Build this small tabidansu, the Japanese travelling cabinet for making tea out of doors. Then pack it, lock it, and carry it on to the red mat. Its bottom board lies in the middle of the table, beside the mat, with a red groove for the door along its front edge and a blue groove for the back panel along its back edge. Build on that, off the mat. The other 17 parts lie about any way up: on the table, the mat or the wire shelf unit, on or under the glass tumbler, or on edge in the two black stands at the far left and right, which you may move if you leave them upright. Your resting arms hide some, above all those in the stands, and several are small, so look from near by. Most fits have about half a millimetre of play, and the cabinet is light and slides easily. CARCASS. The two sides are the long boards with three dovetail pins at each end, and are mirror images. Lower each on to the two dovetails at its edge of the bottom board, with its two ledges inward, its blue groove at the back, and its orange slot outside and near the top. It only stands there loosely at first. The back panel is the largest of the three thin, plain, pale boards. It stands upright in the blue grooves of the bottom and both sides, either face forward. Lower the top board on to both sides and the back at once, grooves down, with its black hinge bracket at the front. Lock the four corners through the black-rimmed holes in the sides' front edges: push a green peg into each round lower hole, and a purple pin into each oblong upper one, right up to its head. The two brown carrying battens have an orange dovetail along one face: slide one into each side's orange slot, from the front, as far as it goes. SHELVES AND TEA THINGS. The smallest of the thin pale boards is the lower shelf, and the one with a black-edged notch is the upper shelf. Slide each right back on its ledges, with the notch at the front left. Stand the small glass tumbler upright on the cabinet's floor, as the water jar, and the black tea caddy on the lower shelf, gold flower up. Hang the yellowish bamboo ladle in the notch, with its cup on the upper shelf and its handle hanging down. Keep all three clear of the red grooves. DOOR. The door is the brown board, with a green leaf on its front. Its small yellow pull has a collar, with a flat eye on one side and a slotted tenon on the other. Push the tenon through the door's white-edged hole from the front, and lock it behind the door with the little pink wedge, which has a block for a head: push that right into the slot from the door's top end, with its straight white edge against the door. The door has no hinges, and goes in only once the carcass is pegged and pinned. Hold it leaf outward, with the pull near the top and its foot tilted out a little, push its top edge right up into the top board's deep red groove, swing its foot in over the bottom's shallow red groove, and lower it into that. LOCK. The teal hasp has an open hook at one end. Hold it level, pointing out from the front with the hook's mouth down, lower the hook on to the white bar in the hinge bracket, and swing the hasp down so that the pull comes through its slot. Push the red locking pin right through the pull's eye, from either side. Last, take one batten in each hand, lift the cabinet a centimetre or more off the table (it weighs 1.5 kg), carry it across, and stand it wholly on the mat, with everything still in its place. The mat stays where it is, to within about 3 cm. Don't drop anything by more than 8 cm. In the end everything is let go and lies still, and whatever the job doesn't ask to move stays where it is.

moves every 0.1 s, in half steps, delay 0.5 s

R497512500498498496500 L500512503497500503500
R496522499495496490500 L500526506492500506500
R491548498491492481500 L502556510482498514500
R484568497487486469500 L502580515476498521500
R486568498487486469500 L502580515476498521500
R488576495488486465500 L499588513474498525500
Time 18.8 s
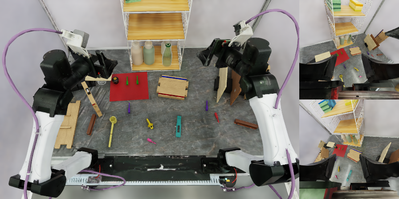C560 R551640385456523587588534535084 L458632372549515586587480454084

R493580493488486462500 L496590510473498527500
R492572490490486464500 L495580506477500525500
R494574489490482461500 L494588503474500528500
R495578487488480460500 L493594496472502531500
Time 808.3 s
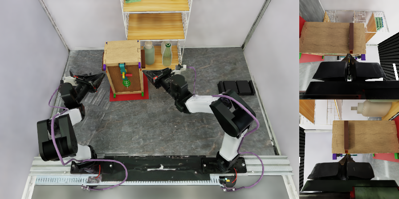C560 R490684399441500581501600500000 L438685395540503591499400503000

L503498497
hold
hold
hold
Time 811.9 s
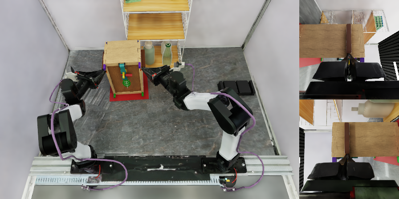C560 R489684402440501580501600500000 L440683399542501591500400501000

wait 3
R501496501
R500496503
R502496504
R500496506
R500496506
R502496504
R502496504
R502498504
R502498504
hold
hold
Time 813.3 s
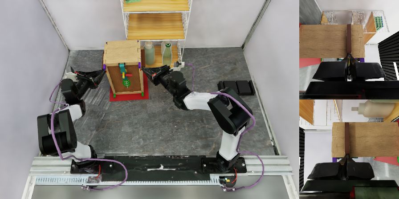C560 R489684402440501580501600500000 L439683400542501591500400501000

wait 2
R504500496 L500500494
R505500491 L498500490
R508502470 L496502475
R513506450 L495504458
R513514423499502501540 L500510435500502500540
R512510406500502503540 L500518416499502499540
R504496412503500506540 L502520423497504500540
R501496412503502506533 L509524422497504500532
R504502415503504506528 L513528417497506500528
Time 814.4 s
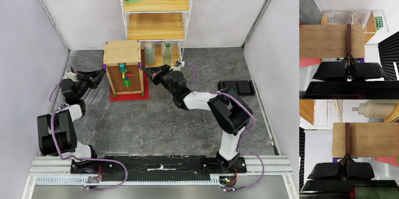C560 R490685402440501580501600500000 L439683399541501591500400501000

R504510412502504504516 L514538416496506499516
R504510418 L514538419494506500500
R508506432502504504500 L515536430493504499500
R511502443502506504500 L515536436493504499500
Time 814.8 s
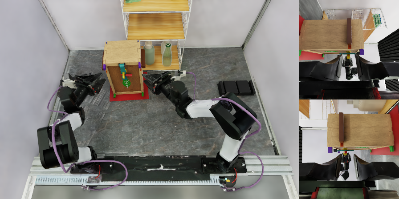C560 R490688390440502580502600499053 L439683389540499592500400499054

R510500450502504504500 L513538444493504499500
R511498458502504504500 L509540454491504498500
R513498468 L508540461489504498500
R511500473 L510536466491506498500
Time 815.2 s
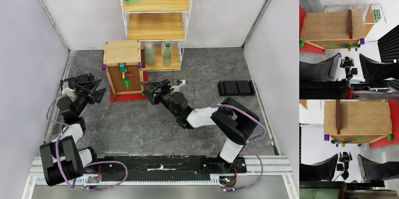C560 R489692378439502579503600499069 L440685378540498592501400498069

R510500474 L510534468491506498500
R510500474 L508536470491506498500
R510502474 L507532474491504498500
R510502477 L507530474491504498500
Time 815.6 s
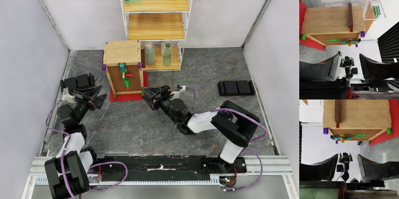C560 R489693373440501580502600500069 L441687372540498592501400497069

R510500480 L509530476491504498500
R509500481 L506532478490504496500
R509500481 L505532483490504496500
R506500484 L504532487490504496500
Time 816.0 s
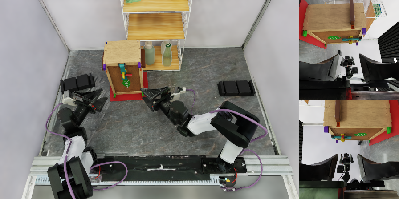C560 R489693372441500581501600501069 L442688369541498591501400497069

R505500491 L505530488491504498500
L505530488491504498500
L505530488491502498500
L504526490493502499500
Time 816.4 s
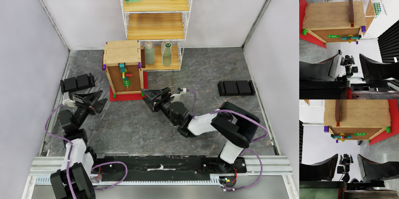C560 R489693371441500581501600501069 L442688367541498591501400497069

L504514493
L503504497
hold
hold
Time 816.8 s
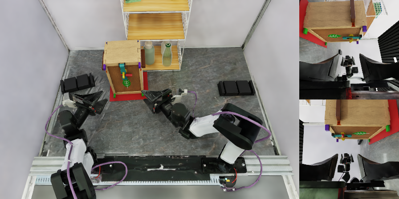C560 R490692370441500581501600501069 L442690367541499591500400499069

hold
R497500506499498501460
R495498512500498500460
R489492530500494500460
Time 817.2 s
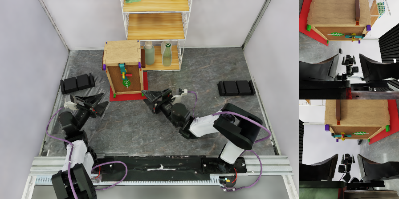C560 R490692370441500581501600500069 L443691366542501591500400501069

R480484546500488500468
R470476572501484499473
R460480580500480497490
R462500554497480494500
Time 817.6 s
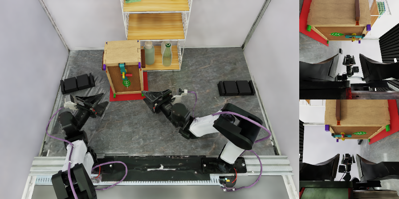C560 R490692370441500581500600500031 L443691366542501591500400501069

R463512544495480490500
R464514537495482490500
R465510541495486493500
R471508541497490494500
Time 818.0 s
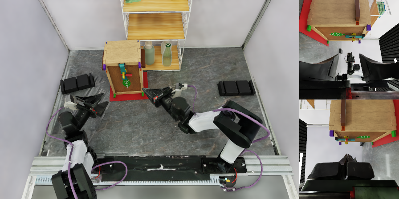C560 R489686379440496580497600503000 L443692366542501591500400501069

R473512535497490494500
R476514532497492494500
R480512531497494494500
R481512526497496494500
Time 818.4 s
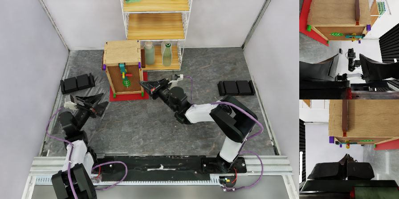C560 R485685386435497576498600502000 L443692366542501591500400501069

R483510525498496496500
R481510526498496496500
R486512525498496496500
R487512523498496496500
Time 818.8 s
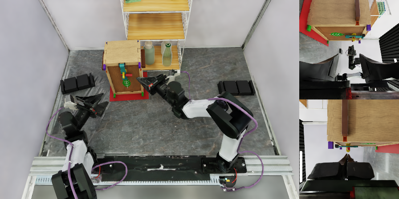C560 R483686390433498574498600501000 L443692366542501591500400501069

R487510520
R488510519
R489510515
R492510515
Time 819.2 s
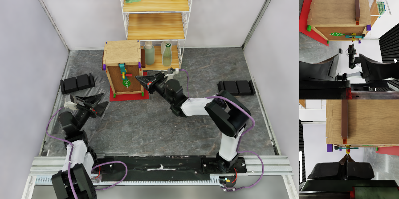C560 R481685392433498574499600501000 L443692366542501591500400501069

R492510515
R492510515
R493510510
R496508504
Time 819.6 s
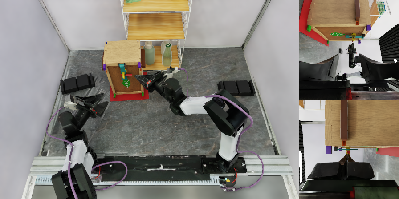C560 R481686392432498574499600501000 L443692366542501591500400501069

R497504500
hold
hold
hold
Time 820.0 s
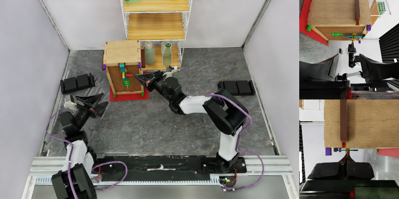C560 R480686394432499573499600500000 L443692366542501591500400501069

hold
hold
R497498503
R496496504
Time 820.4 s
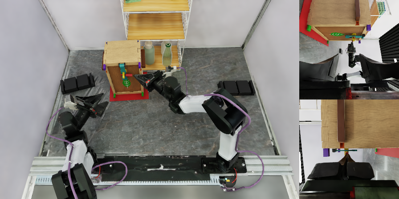C560 R480687394431500573500600500000 L443692366542501591500400501069

R492496506
R492496506
R490500505
R492502500
R491502498
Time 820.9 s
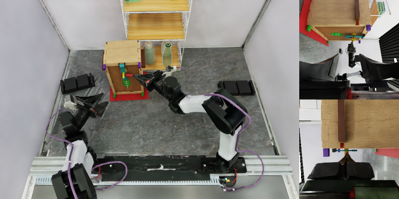C560 R479687394431500573500600500000 L443691366542501591500400501069

R490502496
R490502496
R490500496
R491502498
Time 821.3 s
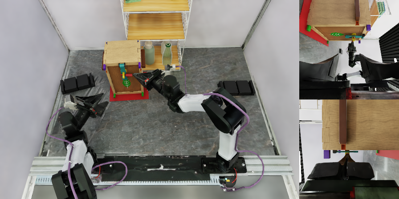C560 R478686395431499573500600501000 L443691366542501591500400501069

R490500496
R488500495
R487502494
R487502494
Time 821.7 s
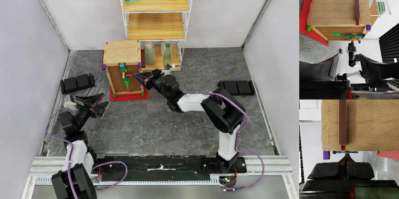C560 R478686396431500573500600501000 L443691366542501591500400501069

R487502494
R488502495
R490502493
R493502493
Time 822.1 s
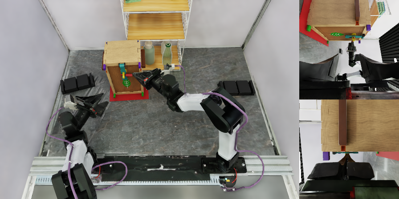C560 R477686396431499572500600501000 L443691366542501591500400501069

R493504493
R493502493
R493502493
R494502495
